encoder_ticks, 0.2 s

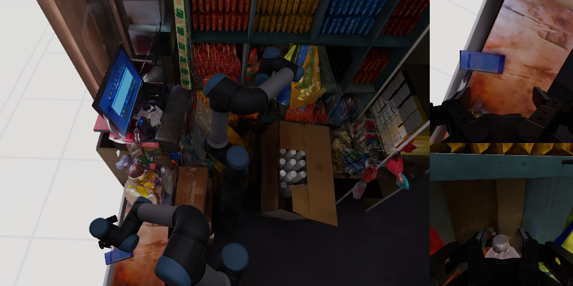R joints -305 -85 100 -1 69 175, -167 -872 691, -22 -95 -21, -97 22 0, 44. L joints -199 -69 111 -133 -90 43, 557 189 399, 1 0 -100, -88 -47 -1, 85. Camera 77 434 1805, 3 -51 -86, -100 -7 0
-1418,1075,3184,2032,2830,4041,44,-217,1264,3316,537,1025,2533,85

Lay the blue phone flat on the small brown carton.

-1418,1076,3184,2032,2830,4041,44,-201,1410,3302,406,1024,2611,85
